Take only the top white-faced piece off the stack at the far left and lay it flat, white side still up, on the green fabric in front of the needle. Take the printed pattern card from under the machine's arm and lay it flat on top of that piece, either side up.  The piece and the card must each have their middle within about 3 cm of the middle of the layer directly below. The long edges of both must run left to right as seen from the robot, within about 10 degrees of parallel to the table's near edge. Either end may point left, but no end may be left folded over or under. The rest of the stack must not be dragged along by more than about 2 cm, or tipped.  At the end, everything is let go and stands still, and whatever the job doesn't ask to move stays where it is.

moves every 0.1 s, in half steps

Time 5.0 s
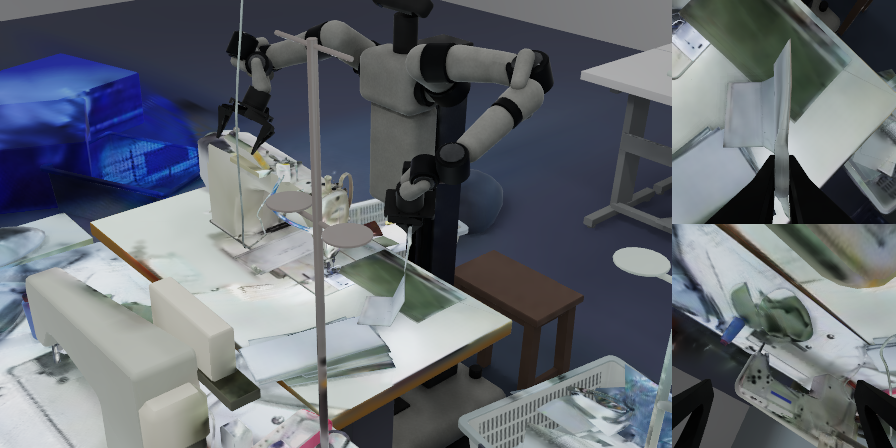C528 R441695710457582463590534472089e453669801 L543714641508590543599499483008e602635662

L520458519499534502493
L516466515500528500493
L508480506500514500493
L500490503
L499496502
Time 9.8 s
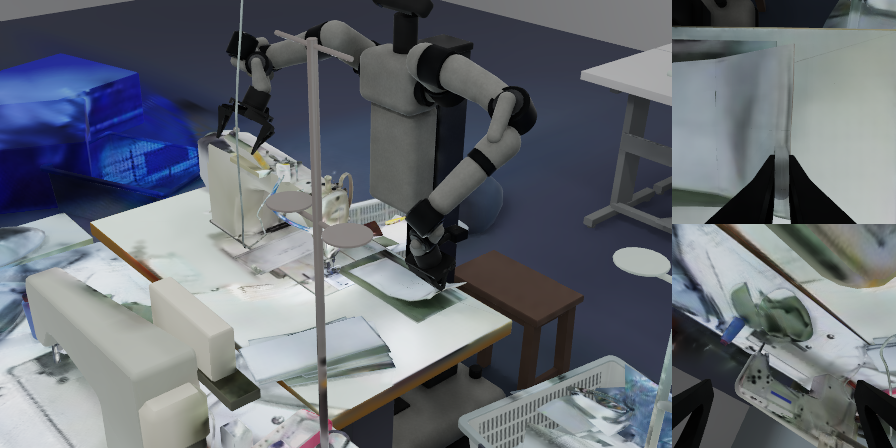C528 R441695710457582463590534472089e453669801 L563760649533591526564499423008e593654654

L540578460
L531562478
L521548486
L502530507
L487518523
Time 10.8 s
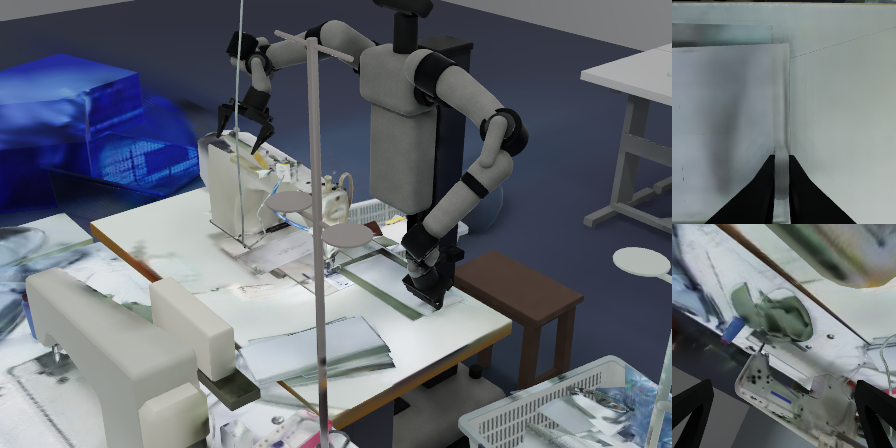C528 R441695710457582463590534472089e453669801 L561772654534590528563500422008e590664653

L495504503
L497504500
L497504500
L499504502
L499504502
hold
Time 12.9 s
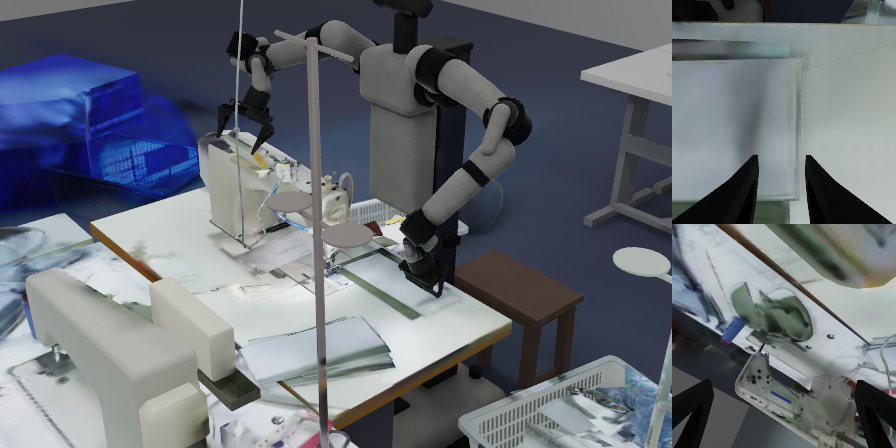C528 R441695710457582463590534472089e453669801 L559761658534590528564500423031e592656654

L485388547500490500500
L481392562500482500500
L475402575498476499500
L470408578498476499500
L457414581500476500500
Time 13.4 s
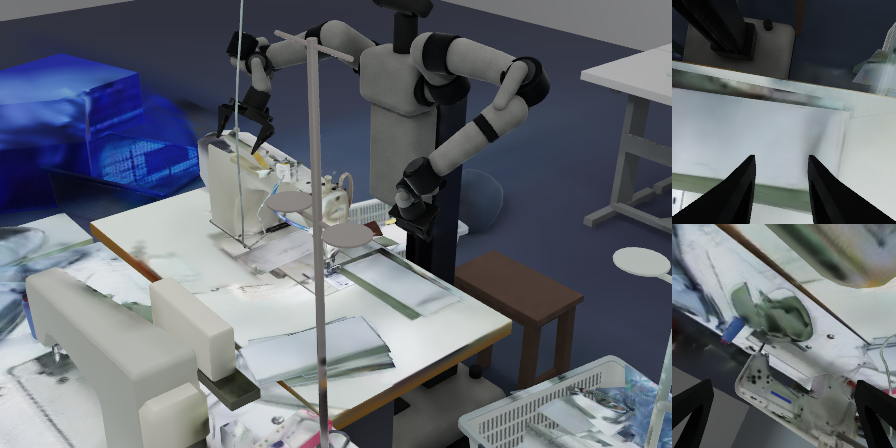C528 R441695710457582463590534472089e453669801 L552736678529589535576500436033e600639662

L451420582498474499500
L445428584498472499500
L441434588500472500500
L439444584500474500500
L440452583502476501500
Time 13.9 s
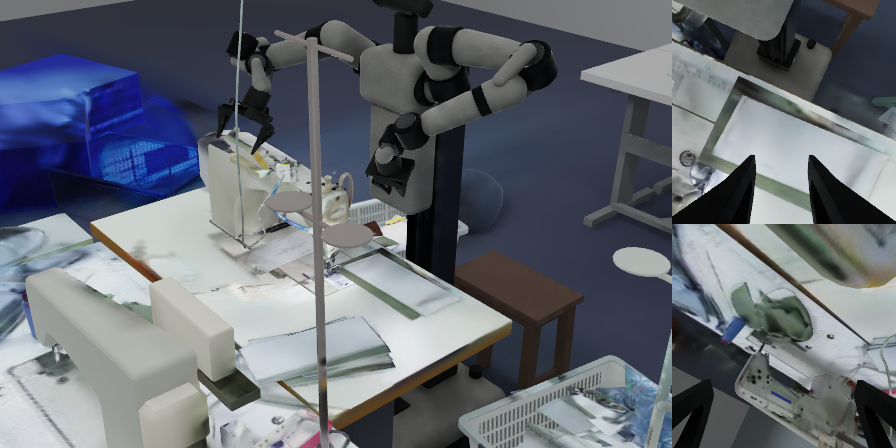C528 R441695710457582463590534472089e453669801 L537719700520589541591499457033e604632668

L455468561502482501500
L466478545502488501500
L481490520500494500500
L491496508e492492504
L497498503e495490506
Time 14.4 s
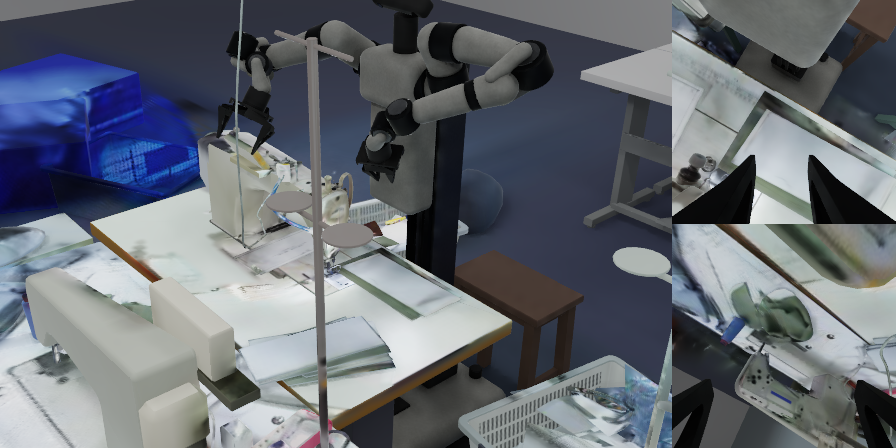C528 R441695710457582463590534472089e453669801 L532716708518588543593498465033e602632667

L494498495
L493496499
L496496502
L499498502
hold
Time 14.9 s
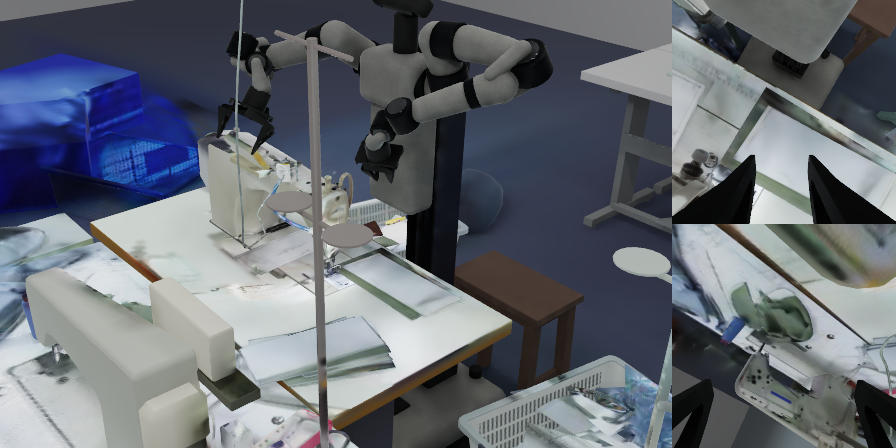C528 R441695710457582463590534472089e453669801 L531716707517589543593499464033e602631668

hold
hold
L494498508502486501500
L487496515502472501500
L476496529501452498500
L467494540501438498500
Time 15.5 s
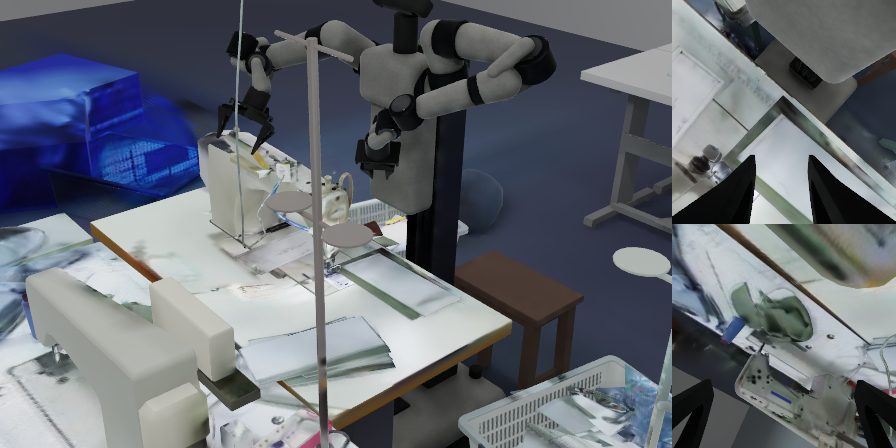C528 R441695710457582463590534472089e453669801 L528716713505587549600499490033e601630670

L448498561497436500500
L429500574493438502500
L426516587492454501500
L429532594491464498500
L438560594497470497500
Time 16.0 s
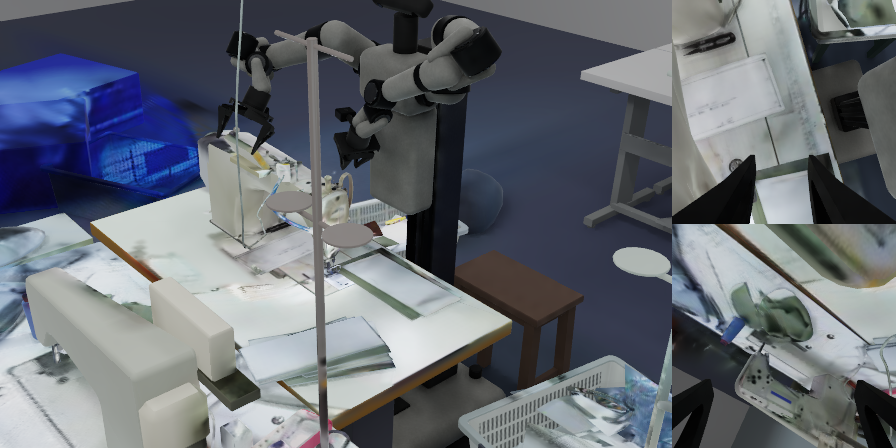C528 R441695710457582463590534472089e453669801 L507719732477588542591504542033e570627664

L451584589501472496500
L473610565501480493500e333616503
L478618552501490498500e377608521
L495620525
L502612517502500501500
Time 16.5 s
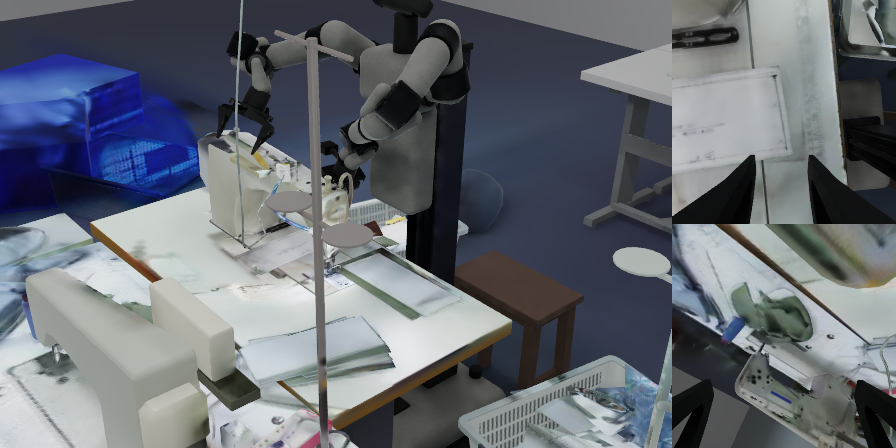C528 R441695710457582463590534472089e453669801 L500747743472589537584503554033e536654662

L506584512e545664477
L512570507e539616490
L509536502
L500508500
hold
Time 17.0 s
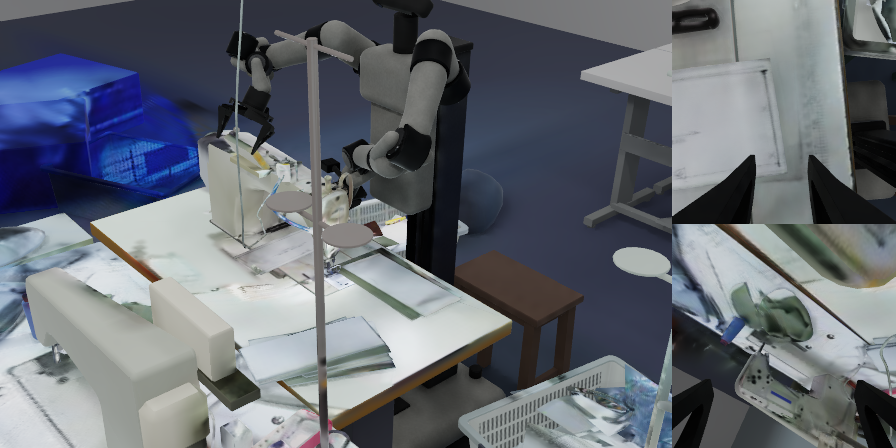C528 R441695710457582463590534472089e453669801 L501758744472588538583502555033e541675660

hold
hold
L488512506496492502500
L477524512496484502500
L486548530501480498500
L495564532498482499500e556634564
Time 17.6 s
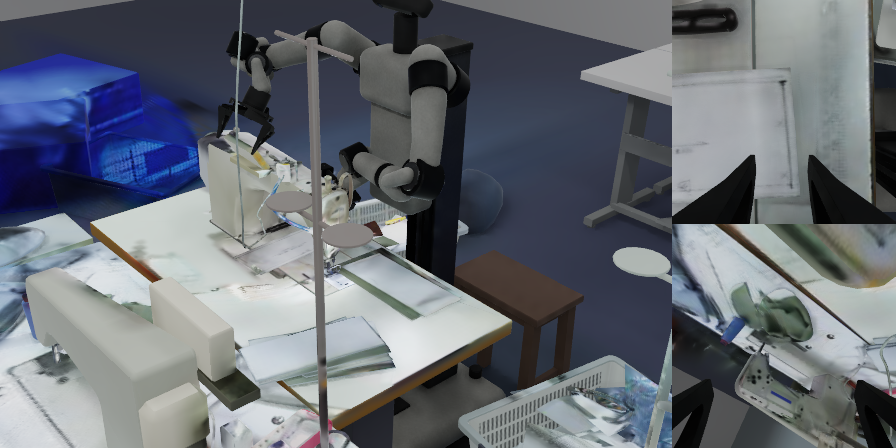C528 R441695710457582463590534472089e453669801 L496762746467589533579506562033e549695664

L489560522496488502500e539592553
L502550523499496502500
L503538513
L501530506
L499514507503502500467e524524515
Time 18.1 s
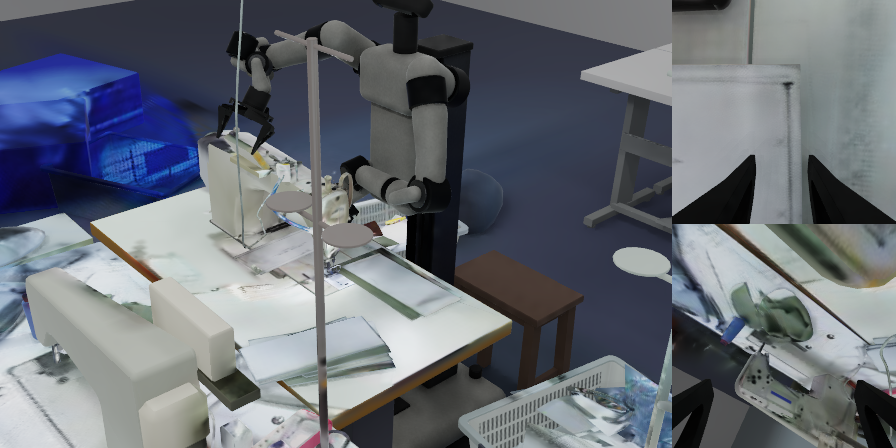C528 R441695710457582463590534472089e453669801 L494773748463589528575510566026e555707671

L502510507503502500467e530528517
L500500500500500500482
L500500500500500500493
L498500499499502502493
L497500500499500502493
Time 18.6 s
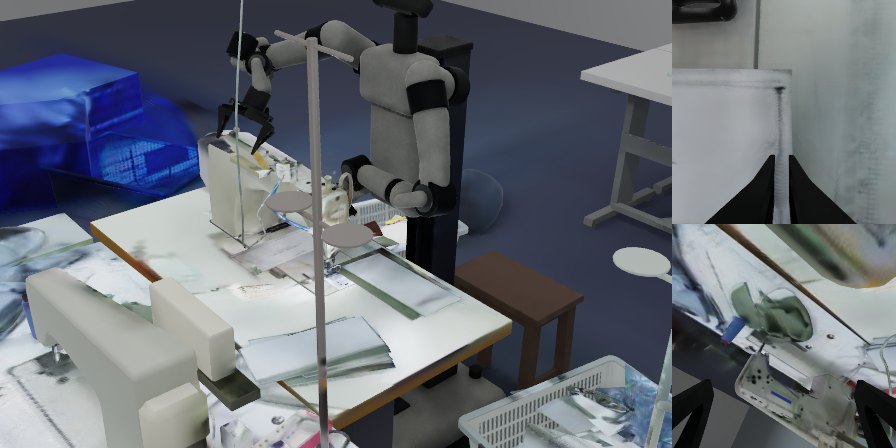C528 R441695710457582463590534472089e453669801 L492773747462588528575511565008e557710673

hold
Le489490494
L503480500503508497493
L503460500506518492493e492476478
L503426497508524491493e488464470
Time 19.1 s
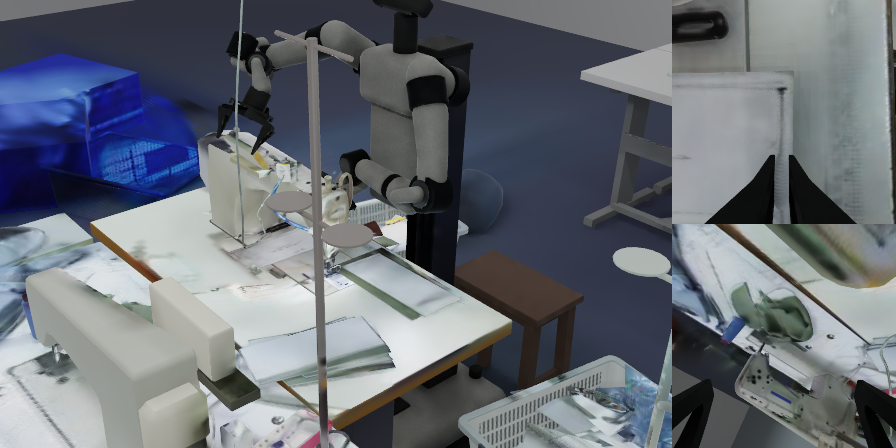C528 R441695710457582463590534472089e453669801 L493767749468588534581507559008e555705670

L508408491505526491493
L520394491501524493493
L528390492500522497493
L534390487500524497493
L537396471498524496493
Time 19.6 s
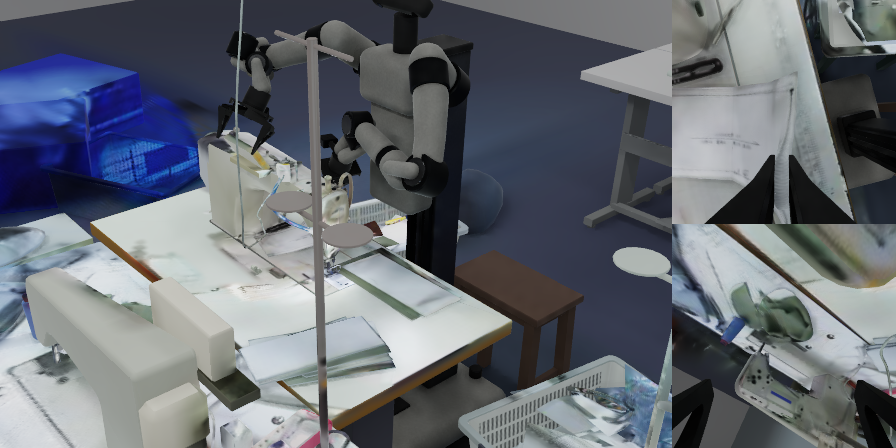C528 R441695710457582463590534472089e453669801 L499739747480588543592502539008e552686660

L538402454498528499493e518312443
L546408444498532499493e549220462
L547420430493538499493e584194511
L545422429493546502493e620248546
L535440438495540503493e609330553
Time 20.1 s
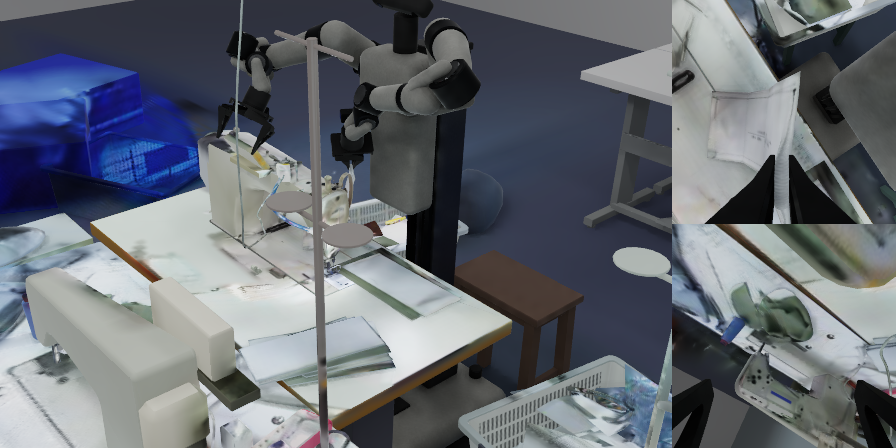C528 R441695710457582463590534472089e453669801 L511720737497588547600499507008e564637657

L515464447493526505493e577410542
L505488478497510500493
L501496493
hold
hold
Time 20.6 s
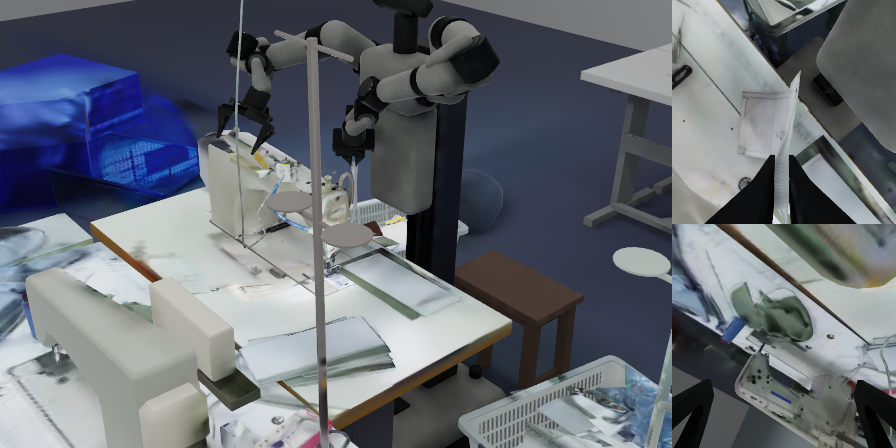C528 R441695710457582463590534472089e453669801 L513716732500589545600500498008e573627661

hold
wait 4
L505498494502514501493
L511494486502528501493
L522492469498546499493
L529490462497560500493e513476519
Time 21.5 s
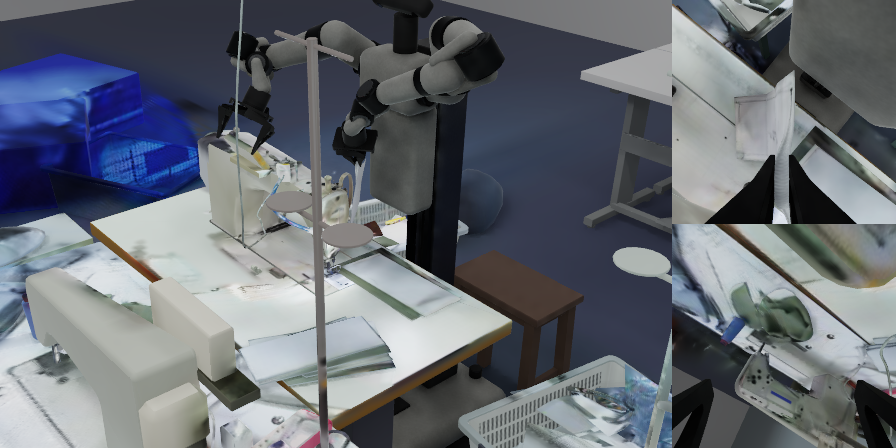C528 R441695710457582463590534472089e453669801 L516715730510588546598500478008e575626662

L531492458499568502493e499478514
L534494458497572500493
L548498444497568500493
L559502427499564502493
L560528407500534500493
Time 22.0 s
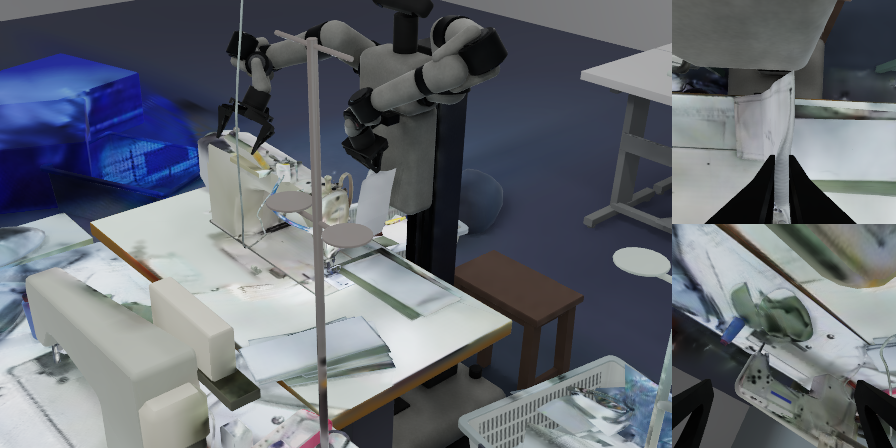C528 R441695710457582463590534472089e453669801 L528715714533589530565501424008e577625664

L558552400498510499493
L553574404
L542584413
L543594419
L546596424
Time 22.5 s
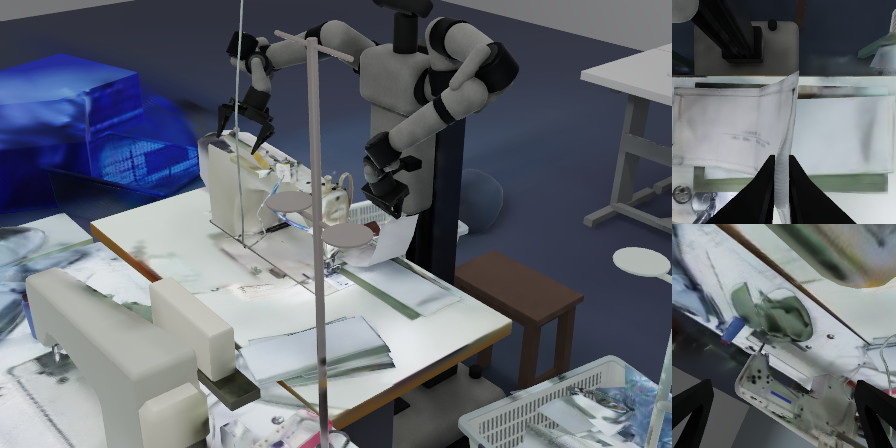C528 R441695710457582463590534472089e453669801 L540735689534590527563500422008e582632660

L549594424
L549592424
L554582425
L564574428
L558562442
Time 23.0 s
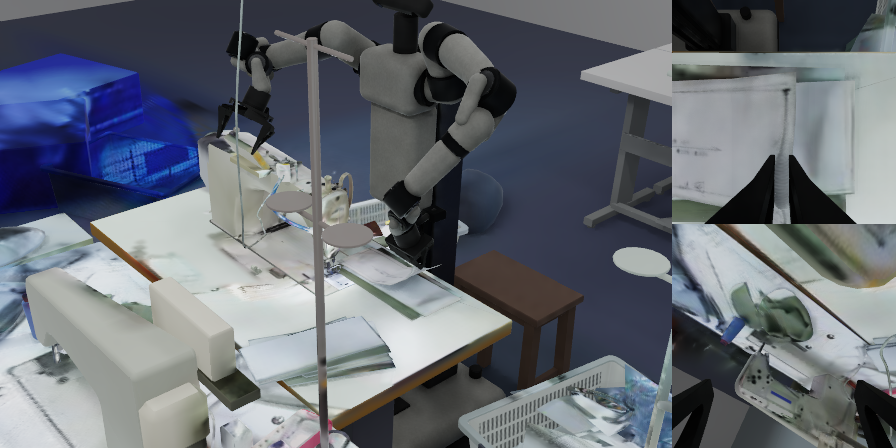C528 R441695710457582463590534472089e453669801 L554756669535590528563500422008e581644656

L549554450e509542489
L532546467e504540488
L530548476
L526548487
L515548491
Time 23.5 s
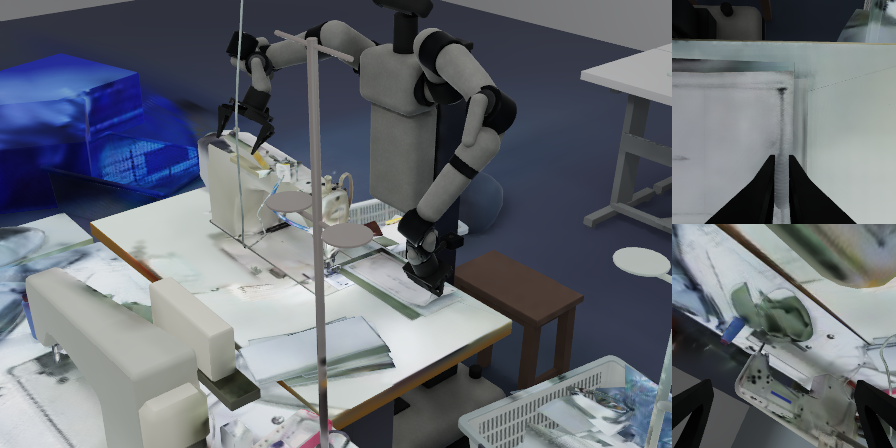C528 R441695710457582463590534472089e453669801 L562768660536589529564499423008e582652654

L498528499
L494512501
L496502499
L496502499
L496500499
L494500498
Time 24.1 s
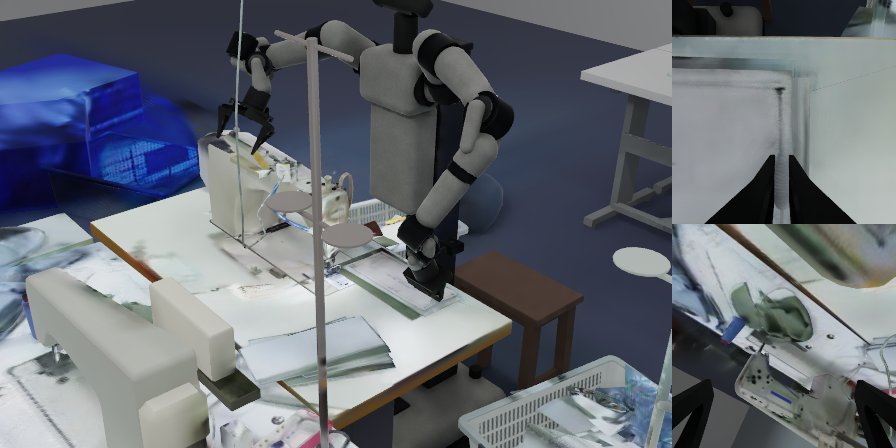C528 R441695710457582463590534472089e453669801 L563771660536589529563500423008e581654653

L497502497
hold
hold
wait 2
L500500500502500501515
L499500502502500501515
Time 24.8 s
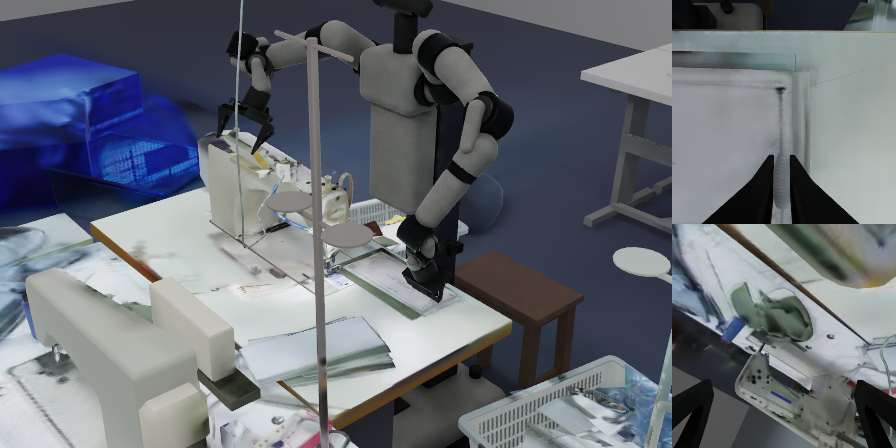C528 R441695710457582463590534472089e453669801 L562771660535589529563501423015e581654653

L502500501501500498512
hold
hold
hold
hold
L500480500
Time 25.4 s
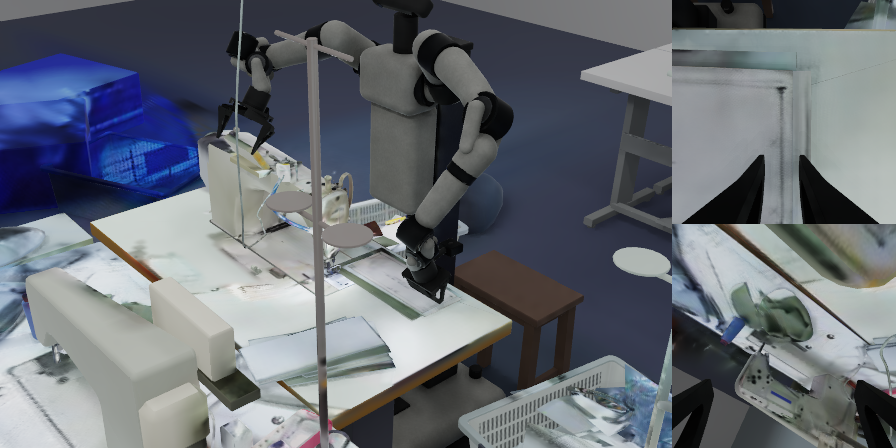C528 R441695710457582463590534472089e453669801 L562771660535589529563500422021e581653653

L499460502
L489426507499500502512
L490406510497498500512
L478396521496498505507
L463396527494500508500
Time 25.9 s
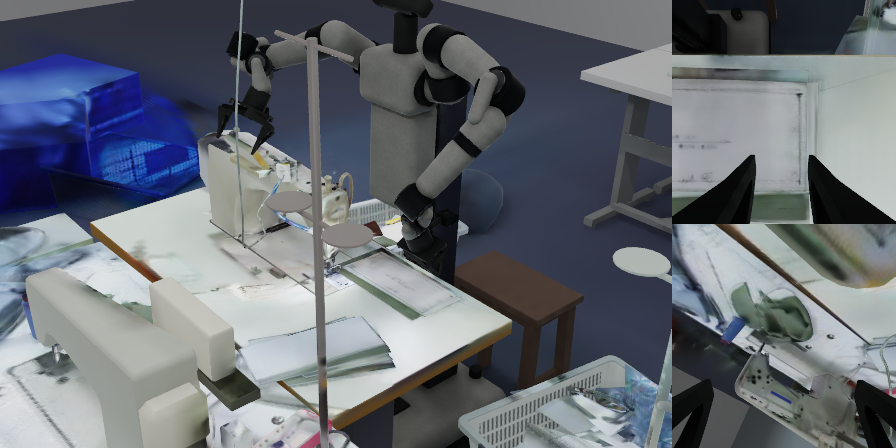C528 R441695710457582463590534472089e453669801 L557751664534590528563500422033e587642657

L457408534494500508500
L455422533494500508500
L466448526495500506500
L473466517495498506500
L488484508
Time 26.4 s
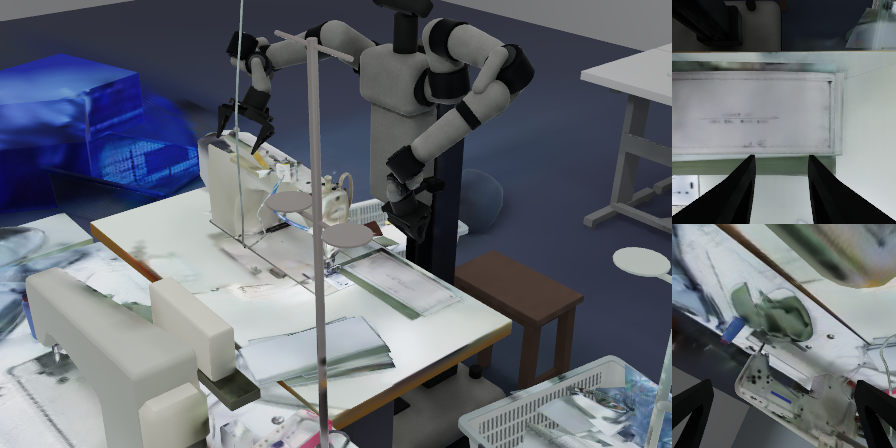C528 R441695710457582463590534472089e453669801 L548736671529593524562501422033e591633662

L501496506
hold
hold
hold
hold
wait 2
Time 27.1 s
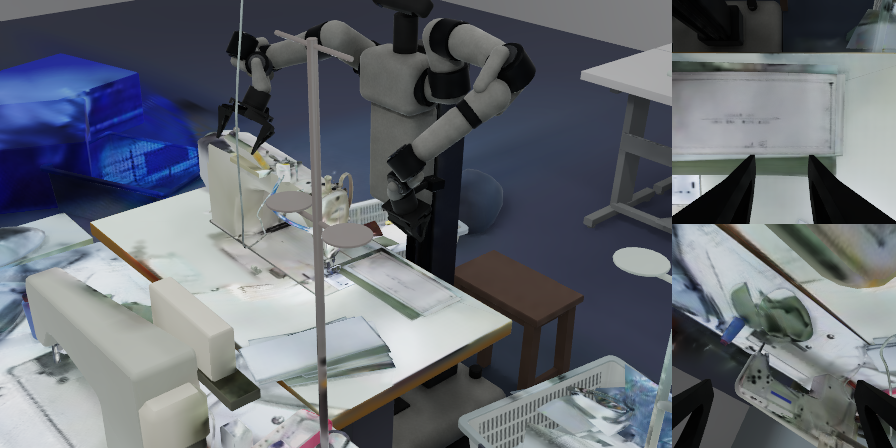C528 R441695710457582463590534472089e453669801 L549736671529593524563501422033e591632663

hold
hold
hold
hold
hold
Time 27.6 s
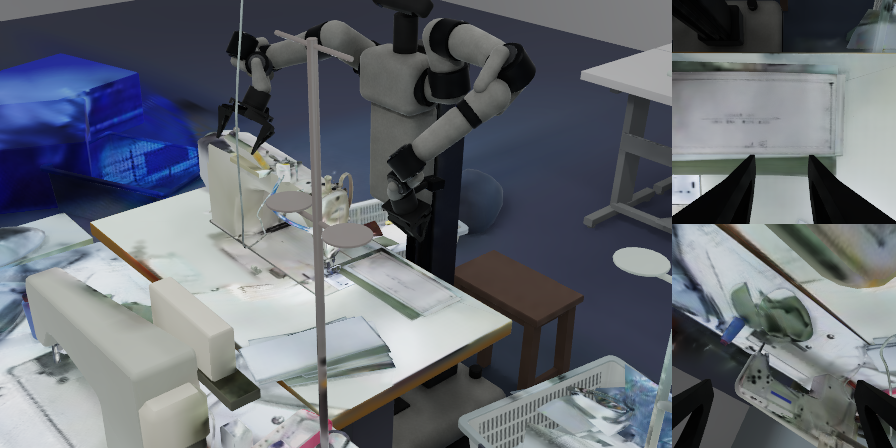C528 R441695710457582463590534472089e453669801 L549736671529593524563501422033e591632663

hold
hold
hold
hold
hold
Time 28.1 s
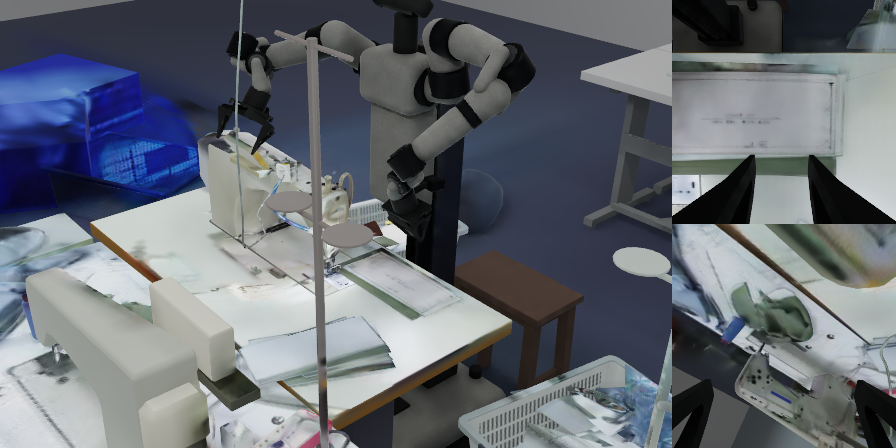C528 R441695710457582463590534472089e453669801 L549736671529593524563501422033e591632663

done
